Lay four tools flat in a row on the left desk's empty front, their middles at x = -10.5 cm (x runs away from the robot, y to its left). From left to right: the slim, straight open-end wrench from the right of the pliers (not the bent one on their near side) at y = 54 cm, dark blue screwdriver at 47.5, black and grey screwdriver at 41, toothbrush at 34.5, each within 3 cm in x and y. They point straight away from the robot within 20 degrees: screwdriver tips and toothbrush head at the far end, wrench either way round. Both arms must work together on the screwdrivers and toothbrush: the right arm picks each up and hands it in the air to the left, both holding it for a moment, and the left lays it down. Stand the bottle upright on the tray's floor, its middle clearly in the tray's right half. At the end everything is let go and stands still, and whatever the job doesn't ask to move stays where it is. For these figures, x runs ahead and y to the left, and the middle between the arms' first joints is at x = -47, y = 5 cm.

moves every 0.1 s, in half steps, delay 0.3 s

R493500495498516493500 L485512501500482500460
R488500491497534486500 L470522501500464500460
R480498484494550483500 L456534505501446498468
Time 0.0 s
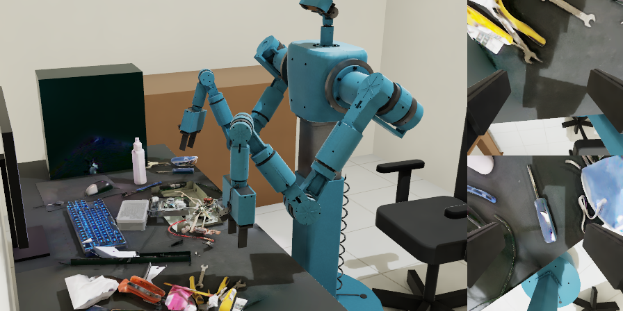C520 R448690784473596490530518594072e501681777 L502686585497600502466498594072e548669597

R475496480491564478500e466466472 L442544506501430498484
R472496479486568475500e460462476 L440548505501428496494
R469496480482568478500 L438546507503426499500
R470494476481568482500 L439546509503428499500
R470494476478568483500 L441546508503430497500e473476522
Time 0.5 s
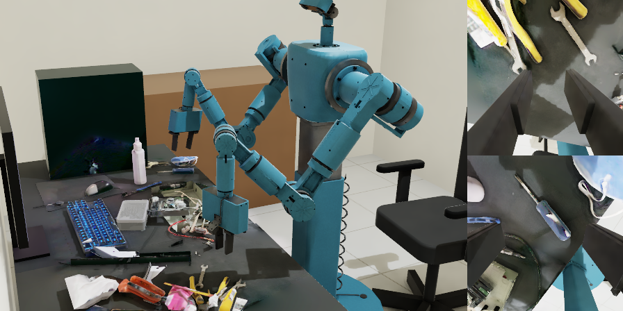C520 R443690781485599493570515570072e495675771 L491696584498600499426500567029e545669604

R472496477475568486500e478474483 L455534507503446499500e481480506
R470496476474568490500e486482491 L468520505503464499500
R470496478472568494500 L482508504502482501500
R470496478473568498500 L494498504
R470496476473566503500 L496496505
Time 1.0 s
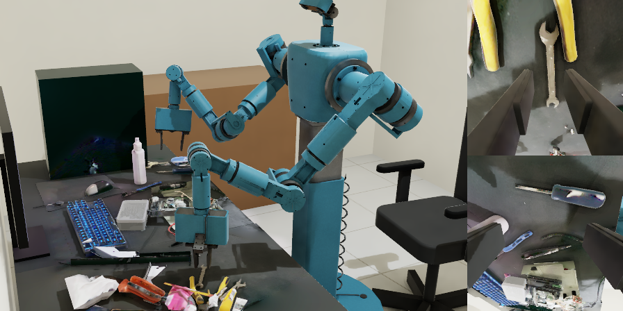C520 R434688775492597479599510507072e488666764 L477708585500600499401500511028e539665611

R470498476473566505500e532536512 L496496505e503498482
R471500481475566510500 L499498504e504498478
R472502483478566513500
R475502482480562514500
R477502483484560515500
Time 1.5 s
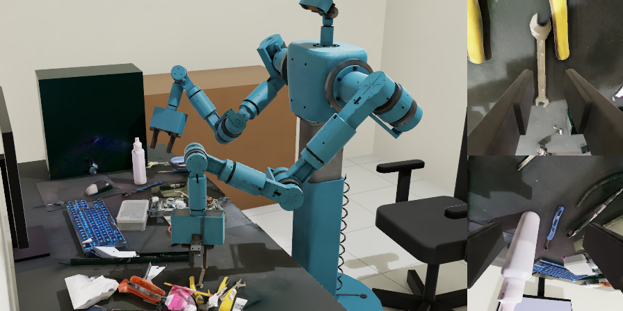C520 R423687769470589465581504442072e492667761 L475708586499600500400500506028e538664611

R485504488489546513500e566550535
R493506491495530509500e547534528 Le504498478
R496504499498516506500 Le503498480
R504504501
R504502501
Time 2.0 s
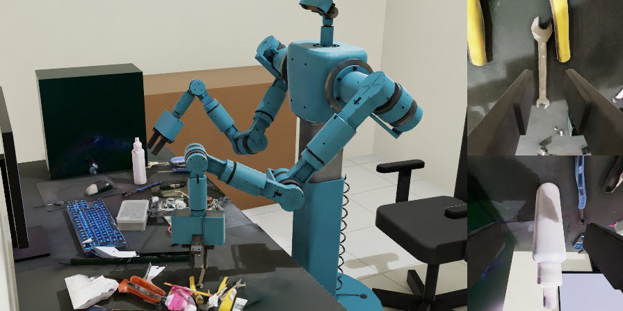C520 R415686764441577475539500408072e508681769 L475708586499600500400499506028e539664610

hold
hold
R503500503
hold
hold
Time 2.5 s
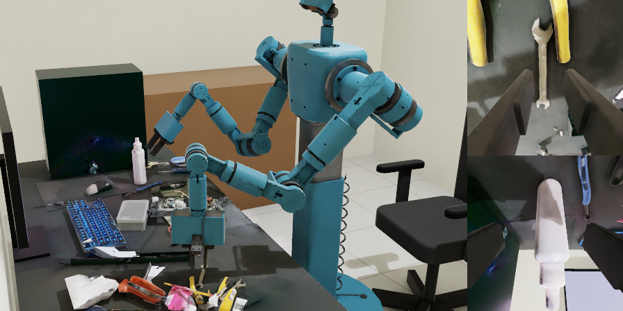C520 R415686764439576477536500407072e511683770 L475708586499600500400499506028e539664608

hold
R490512486 L507516511501502498500
R480524473 L513534522501504498500
R469530475e486510531 L509540516
R459532478501500498500e474512546 L504538508
R461528490 L503520503
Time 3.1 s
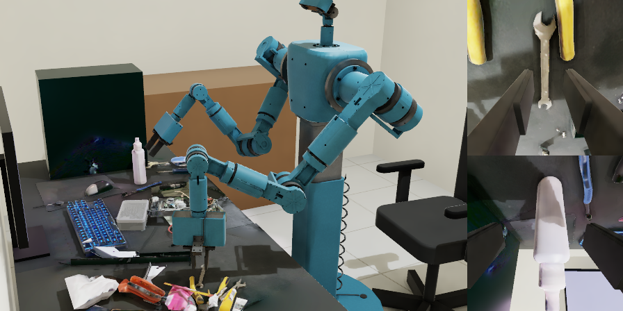C520 R413687762439576477535501406072e511683771 L476711587500600500400500507028e540665608

R465522491 L502504501e508502484
R481512493501500498460e485504524 Le506500483
R496502499500500500460e490506522
R499500504500500500460
R501502503500500500460
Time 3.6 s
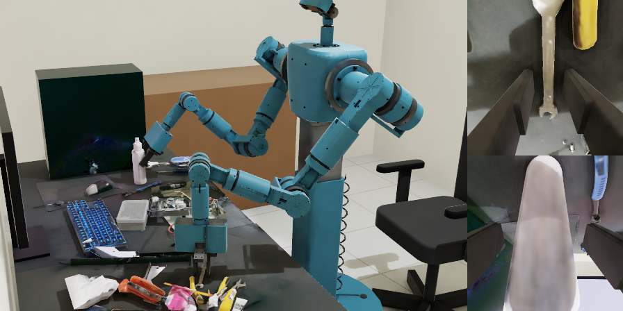C520 R405695757440577477535500406066e508685776 L477717590501600501400501508028e543669609

R499500502500500500460
R500500500500500500460
hold
hold
hold
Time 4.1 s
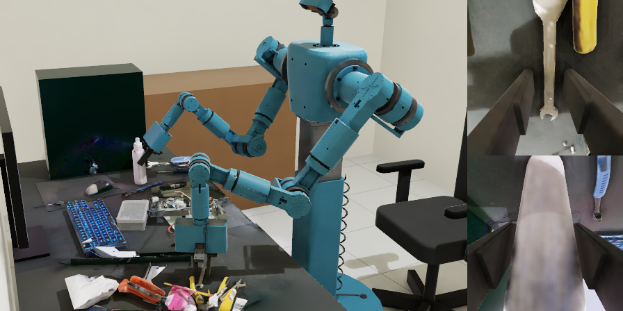C520 R404695757440576477535500406046e507685779 L477717589501600500400501508028e543669608

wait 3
L500502500
L500504500
L502504501
L502504501
L500504500
L500504500e505500487
L500504500e506500485
L500500500
L500500500
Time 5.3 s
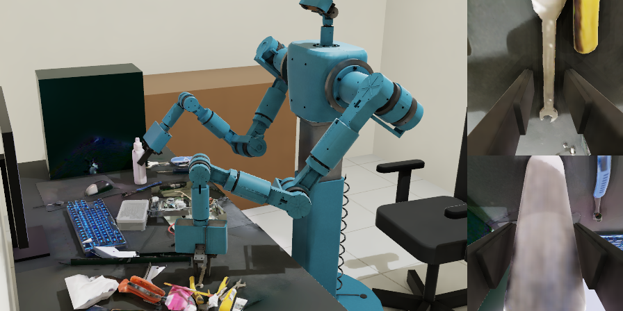C520 R404695757440576477535500406046e507685779 L477717589500600500400500508027e544669608

hold
hold
L500500500500500500472
L500500500500500500472
L502502501500500500485
L502502501501500498491
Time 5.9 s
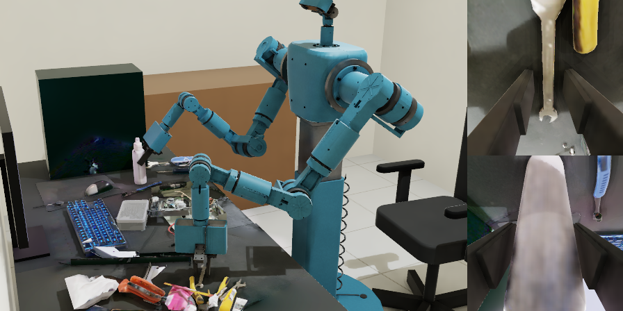C520 R404695757440576477535500406046e507685779 L477717589500600500400500508021e544669606

L500498500500500500491
L500498500500500500491
hold
hold
hold
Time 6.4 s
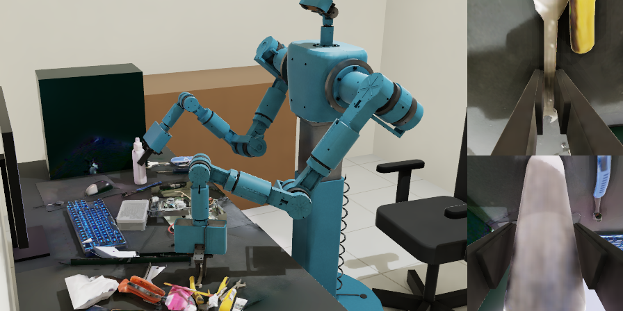C520 R404695757440576477535500406046e506685779 L477717589500600500400500508009e544669606

hold
R500470500 L500474500
R500440500 L500446500
R525422479e465480497 L530430494499518502491
R551414459e474480488 L561424486499536502491
R574448440 L591460479500550500491
R594484424 L610494475499562502491
R604500421e566512473 L619508472500564500491
R602500421e551514495 L621506473498564499491
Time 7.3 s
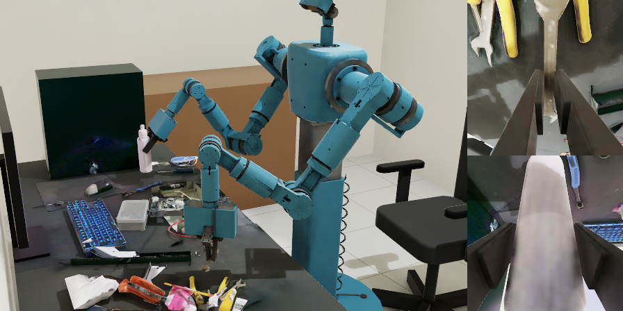C520 R412679752440577478535500406046e502681776 L487702588500600500404500527009e547669601

R602500423 L619504474499562502491
R603502423 L619506472500562500491
R586524436e535516515 L606520473498556499491
R566546450e541522526 L593536479498548499491
R538562474 L571560503505532498491e480548674
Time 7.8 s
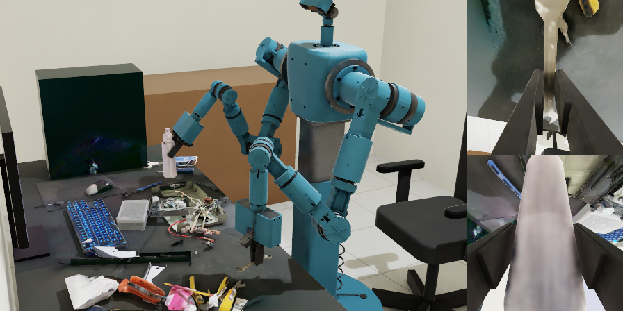C520 R442678728440577478535500406046e518684771 L522703581499600501444499583009e569681593

R516570491 L560580512506520496491e519538614
R506554500e496520550 L527564512503506497491e528524555
R504536501e474512546 L509536505
R497514503 L502514501
R499504504
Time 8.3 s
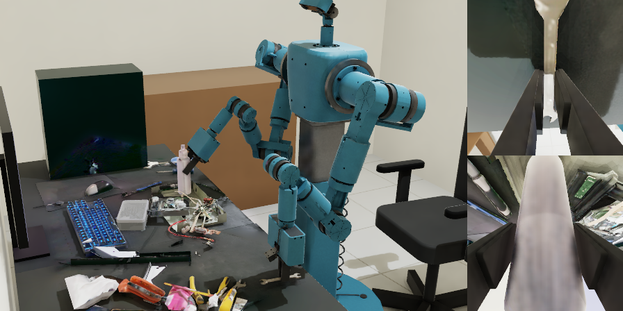C520 R452691721440577477536499407046e526689777 L534714577499600499465500594010e573690613

hold
hold
hold
R500500500500500500527 L500500500500500500520
R500500500500500500527 L500500500500500500520
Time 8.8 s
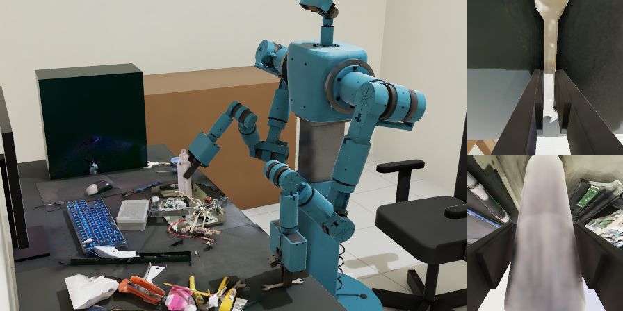C520 R452694721440576477535500406046e524691783 L535717577500600499465501594010e576691615

R500500500500500500521 L500500500500500500512
R500500500500500500505
hold
hold
hold
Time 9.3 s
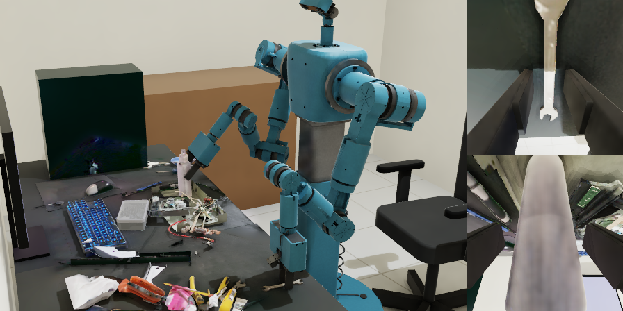C520 R452694721440576477535500406072e524690782 L535717577500600499465501594028e575691615

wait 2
R519480507 L500474500
R536458513 L500446500
R553438528499502497472e479488482 L496440499
R567428544500502494472e470480472 L496446499
R529468577506508485484 L495470502
R495516605507518475500 L495492502
R483532613507520470500
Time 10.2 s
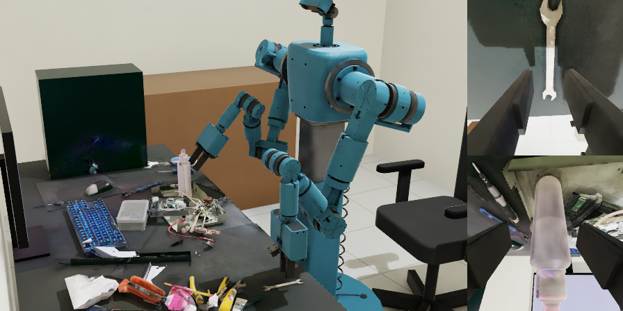C520 R462685727442579479534500406054e522689780 L536707577501600499466501594028e568688614

R481534613507518470500
R478536616507520470500 Le486494516
R478536616505520470500 Le484492520
R478538609502520471500
R477542607503518474500
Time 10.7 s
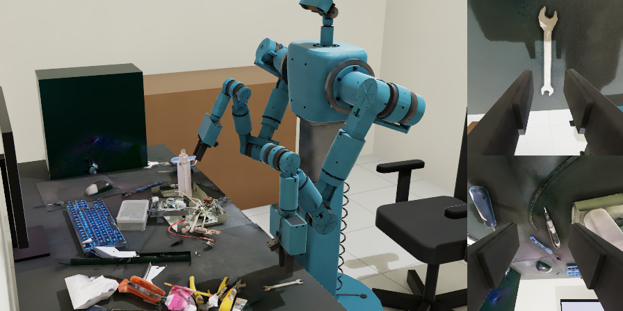C520 R461690759464593494518500402045e513688783 L535704577500600499465501594028e563685617

R483546568502512484500
R487548534500508494500
R498530512 Le486494516
R501508503 Le486494514
hold
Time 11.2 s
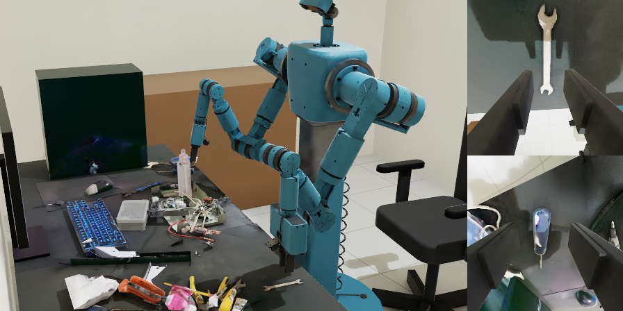C520 R455700780481598499505500400045e507689792 L535704577500600499465501594028e562685618

hold
hold
hold
hold
hold
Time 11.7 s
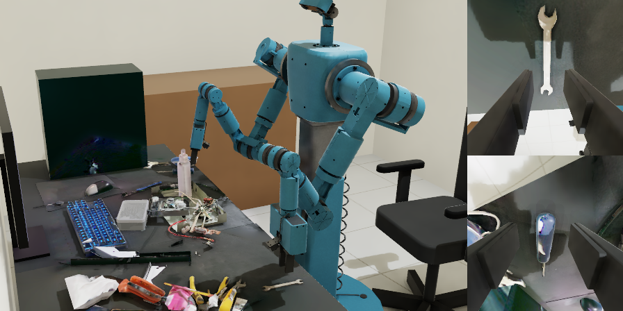C520 R455703781482598499504500400045e509690794 L535704577500600499465501594028e561684620

hold
hold
R484516498500502500500
R467534498500508500500
R474544501501506498500
R487550501
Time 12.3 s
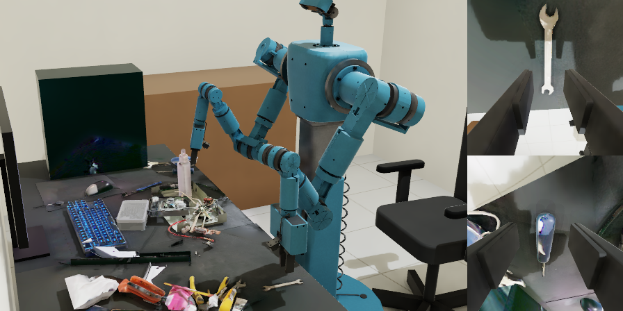C520 R454704781482598499504500400045e509690794 L535704577500600499465501594028e560684620

R495540502
R499526502
R499512502500500500460
R502502501500500500460e500502513
R500500500500500500468
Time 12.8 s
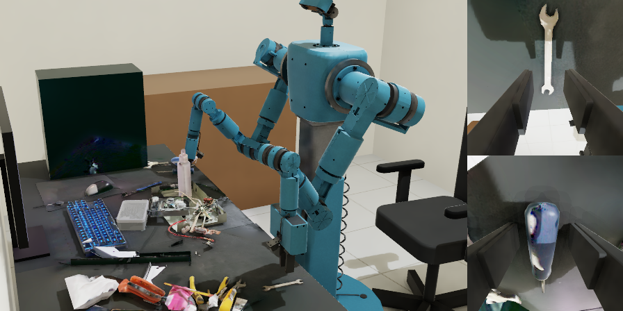C520 R449715780482598500502500400045e512692797 L535704577500600499465501594028e560684620

R499500502500500500475
R500500500500500500475
R500500500500500500475
hold
hold
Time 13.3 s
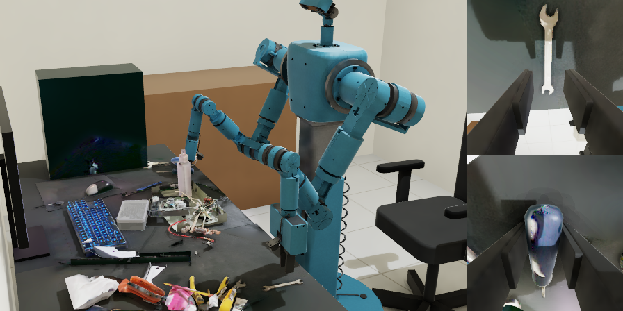C520 R449715780483598500501500400026e511692798 L535704577500600499465501594028e560684621

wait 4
R500474500
R500446500
R492420480499494502490 L481496523501496498500
R486402458499488502490 L464490546501492498500
R474414426499476502490 L440484576503488499500e452472572
R471436401499466502490 L424482593503484497500e446464587
R471446395499464502490 L417480601503484497500
R472448393499464502490 L419478602503484497500
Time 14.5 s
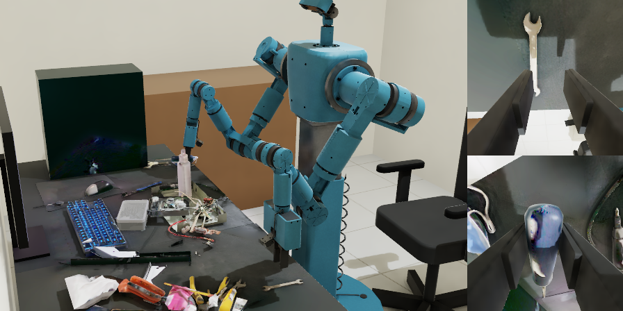C520 R448698775483599499508501400026e500685790 L530703584501600500460501592028e556682626

R473446394500464500490 L419478602503484497500
R473446396500464500490 L423478597501484496500
R473448394499464502490e451436467 L424474595502482494500
R473448394500464500490e450432473 L422472595504482495500
R482452395500462500490 L422466595504480495517
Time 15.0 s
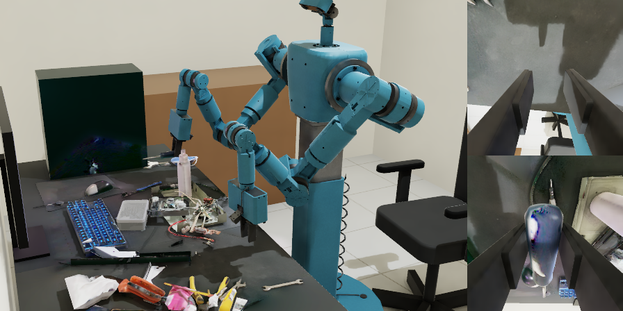C520 R441683747485599493542500409026e487670774 L508698611504600503444499583028e546674641

R494458391499462502490 L425462592505476493517
R516472389500460500490 L423456591507474494506
R535484389500458500490e494452464 L423450591507474494500
R556500401499462502490e507474470 L425448587507472494500
R571516413502464501490 L425444587509468493500
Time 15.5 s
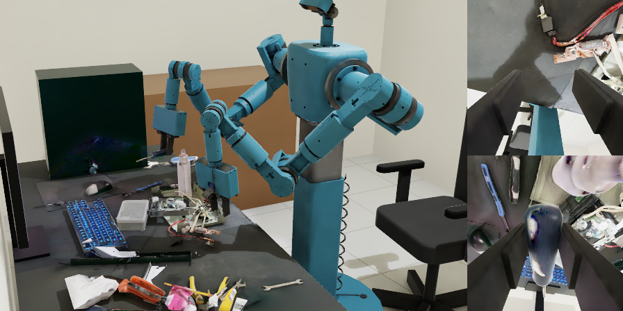C520 R437672717488598487572500430026e479654764 L487689638509599510427499568045e535663637

R583528426500468500490 L426444583508470495500
R587534439500474500490 L429444582508470495500
R567530457502482501490e504504501 L445456563508476496500
R546522474500488500490 L461468541504484500500
R523512489500492500490 L482486521501492498500
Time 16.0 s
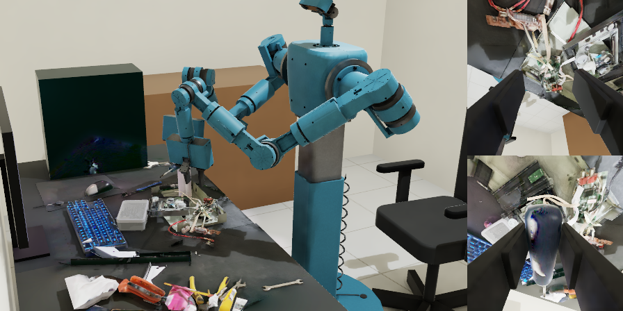C520 R455675692493598484591500459026e482649756 L466676663510597522410500543045e521641633

R505502498 L495496502e495484492
hold
hold
hold
hold
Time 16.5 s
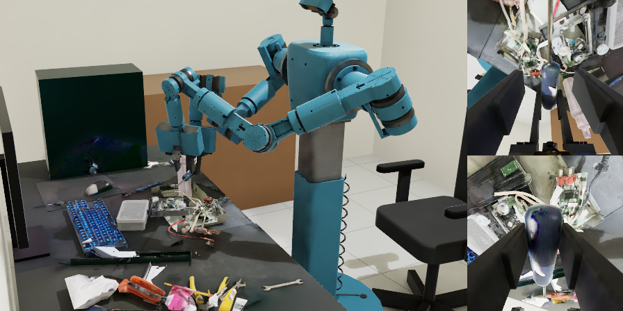C520 R464679687494598484594500466026e484650756 L459670672509596526406500535045e516629631

L503520510
L504540517
L506544519
L506542517e504514478
L505524510500502500460e499502474
L501508496497502501460
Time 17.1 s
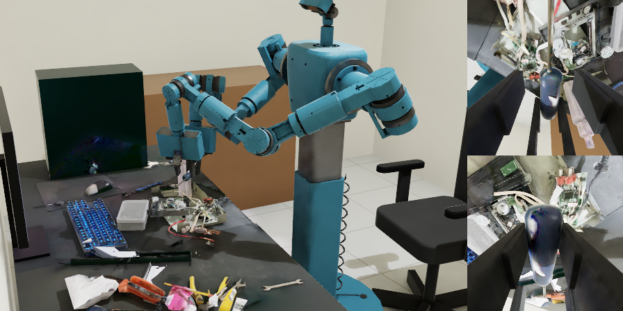C520 R464679687494598484594500466026e484650756 L459676673509596526406500534045e517631631

L500500500500500500468
L500500500500500500476
L500500500500500500476
L500500500500500500476
hold
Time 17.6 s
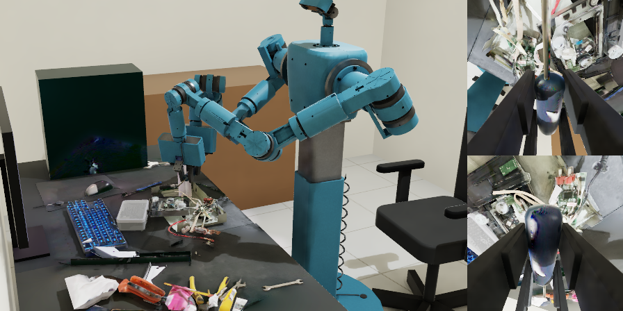C520 R464679687495598483594500467026e484650756 L460680675509596525406500534024e517633629

hold
hold
hold
hold
hold
R500500500500500500522
R500500500500500500522
R500500500500500500516
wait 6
R504476518 L495502473
R506450534 L491502445500502500490
R471444555500514500500 L525510422500516500490
R436450579500526500500e445478544 L560516409500528500490e525540405
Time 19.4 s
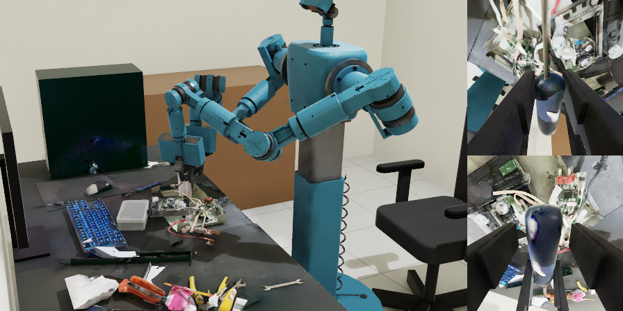C520 R465677689494599484594500467047e482650757 L460680674509596526406500535024e518634625

R418474587499530502500e442490564 L575524408500530500490e536546398
R405496595499532502500 L586526408498532499490
R412516597500528500484 L586526413500532500490
R422530599500524500484 L585526414500532500490
R432550603501520498493 L586528413500530500490
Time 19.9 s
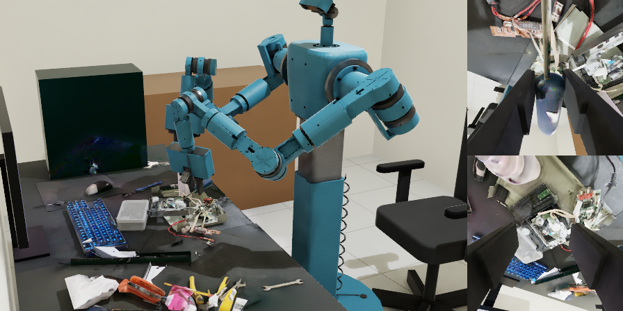C520 R451667706491598485586500450047e473647766 L472683654514596523416499554024e523640609

R441562602501516498500 L586528413500530500490
R452574600500512500500 L584528412500528500490
R462582597500508500500e524564573 L582530411501526498490
R469588593503506499500e532562568 L583532409499524497490e574534440
R472592586501506498500 L581532409498522499490e579532442
